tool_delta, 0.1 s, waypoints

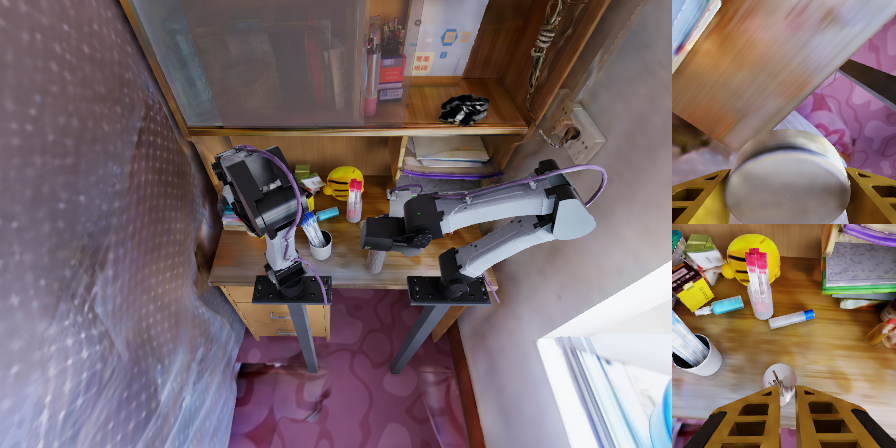R 145 651 497, -5 63 78, 100 -1 7, 4. L -234 724 535, 0 100 -2, 69 -1 -73, 56. Camera 965, 0 80 60, 100 0 0

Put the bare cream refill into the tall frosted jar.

R512500526494499506496 L500500500501500500493
